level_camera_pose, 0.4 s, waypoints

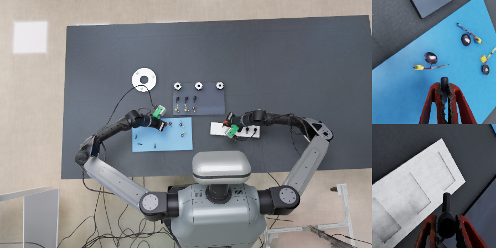R 215 1410 191, -55 83 -1, -69 -45 57, 13. L -112 1419 188, 54 84 1, 73 -46 -50, 5. Camera 1482, 0 99 13, 100 0 0
R554853298445583499431455557013 L472855297554584501573454450005

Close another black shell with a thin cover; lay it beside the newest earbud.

R544851301421561497461454580000 L482850300578563504544450425000
